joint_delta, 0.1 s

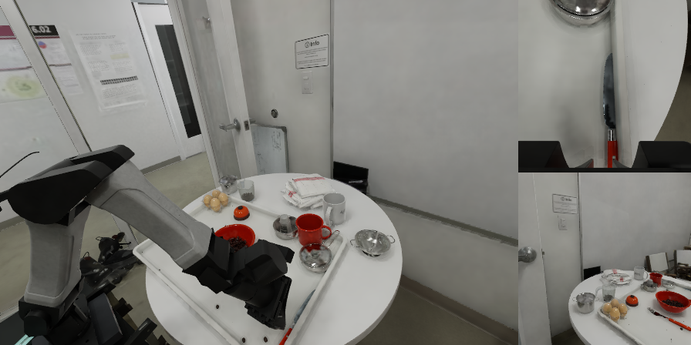R joints -43 122 63 -1 -13 -47, 322 -284 48, 50 -15 -85, 7 -97 21, 21. Camera 135 -518 575, 59 68 -44, 69 -70 -15

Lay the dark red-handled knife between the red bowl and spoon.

R504521515512478501501
